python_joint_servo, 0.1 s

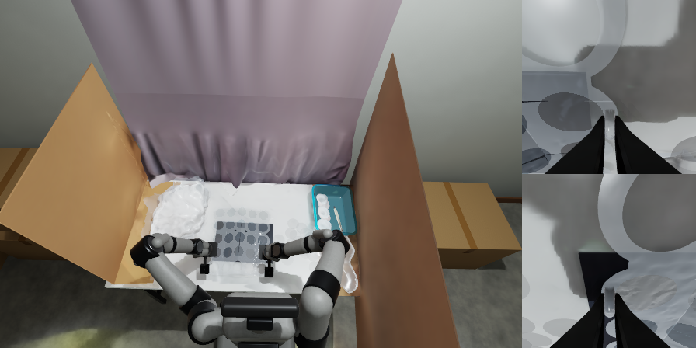R joints -64 19 -114 -86 -48 7 -39, 344 -54 14, 26 0 -97, 3 100 0, 8. L joints 58 152 36 -125 -40 -2 -22, 356 243 14, 26 -1 -97, 2 100 0, 8. Camera -103 13 1387, 56 -2 -83, 0 -100 2
right.servo_j([-1.116, 0.328, -1.996, -1.495, -0.844, 0.128, -0.675])
right.gripper.move(0.008)
left.servo_j([1.007, 2.646, 0.631, -2.189, -0.695, -0.034, -0.382])
left.gripper.move(0.008)

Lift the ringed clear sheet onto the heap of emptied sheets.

right.gripper.move(0.000)
left.servo_j([1.008, 2.644, 0.626, -2.188, -0.701, -0.033, -0.380])
left.gripper.move(0.000)
